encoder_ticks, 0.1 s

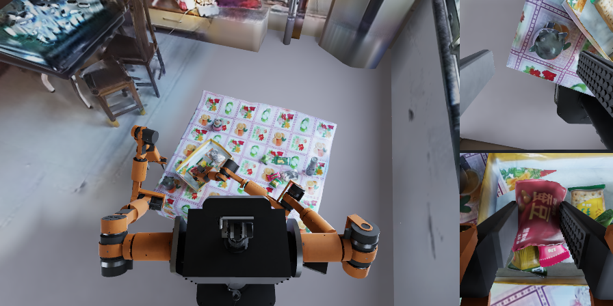R joints 144 -111 -147 -50 27 58 11, 487 215 83, 44 47 -77, 73 -68 0, 35. L joints -120 -87 103 -109 -13 138 -21, 453 408 209, -2 1 -100, 1 -100 -1, 72. Camera -143 2 1418, 49 2 -87, 1 -100 -2
3686,790,380,1477,2356,2703,2176,35,687,1058,3222,806,1895,3617,1814,72

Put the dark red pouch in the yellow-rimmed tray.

3683,790,378,1482,2356,2697,2175,48,687,1058,3222,806,1895,3617,1814,72
